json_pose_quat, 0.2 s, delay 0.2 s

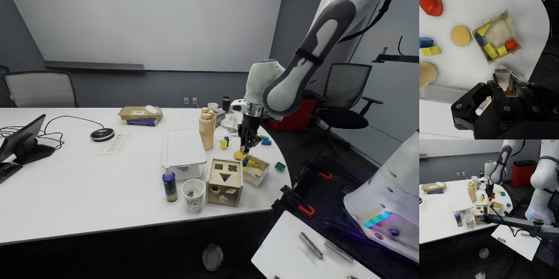R 432 25 194, 1 1 -100, -93 36 -1, 29. Camera 162 524 598, 58 -59 -56, -69 -72 4
{"arm": {"position": [0.432, 0.025, 0.194], "rotation": [0.007, -0.567, 0.824, -0.001], "gripper": 0.029}}

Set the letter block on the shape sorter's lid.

{"arm": {"position": [0.427, 0.137, 0.197], "rotation": [0.001, -0.363, 0.932, 0.001], "gripper": 0.000}}
